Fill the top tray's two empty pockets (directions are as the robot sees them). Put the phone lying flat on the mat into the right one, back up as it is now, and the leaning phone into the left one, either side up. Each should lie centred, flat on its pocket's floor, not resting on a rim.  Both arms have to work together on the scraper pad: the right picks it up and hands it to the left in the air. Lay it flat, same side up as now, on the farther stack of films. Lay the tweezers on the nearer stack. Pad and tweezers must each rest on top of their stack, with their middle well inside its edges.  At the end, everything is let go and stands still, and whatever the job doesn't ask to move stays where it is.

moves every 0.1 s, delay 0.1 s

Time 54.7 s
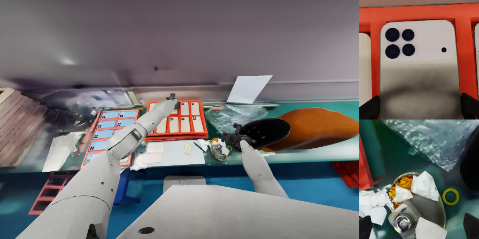C560 R587676311513588546596500472089e601642181 L484695399502588547600499497079e434621280 E500560

hold
hold
hold
hold
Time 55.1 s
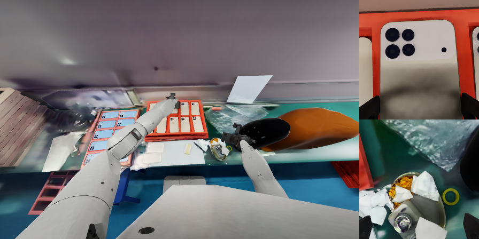C560 R587676311513588546596500472089e601642181 L485695399502588547600500497079e434621280 E500560

hold
L501502500501500502490
L502505499502500503490
L502505499501500503490
L503506498
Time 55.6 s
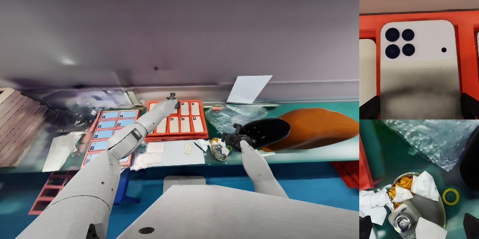C560 R587676311513588546596500472089e601642181 L483696399499587548600502497079e434621280 E500560

L505506498
L504506499
L502506499e500496503
L501504499e498496503
